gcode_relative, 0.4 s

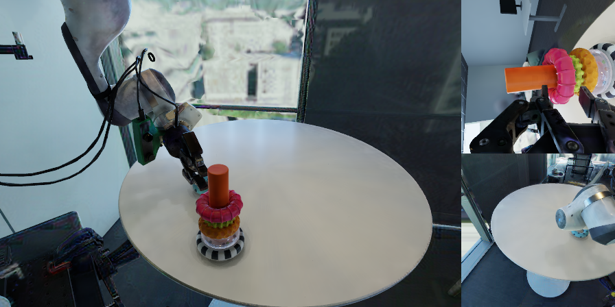R 449 -37 128, -13 -95 -28, 2 28 -96, 42. Camera 234 -424 432, 53 70 -48, 79 -62 -2

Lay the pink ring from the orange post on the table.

G91 G1 X-0.4 Y-0.2 Z-0.2 A0.3 B0.0 C0.1 S42.3
